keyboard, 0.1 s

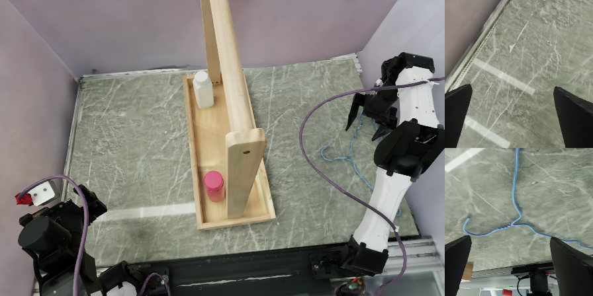R 450 762 385, -7 99 -16, 90 -1 -44, 86. L -393 650 126, -49 44 75, 84 0 55, 86. Camera 833, -2 92 40, 100 2 0

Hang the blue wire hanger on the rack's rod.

-
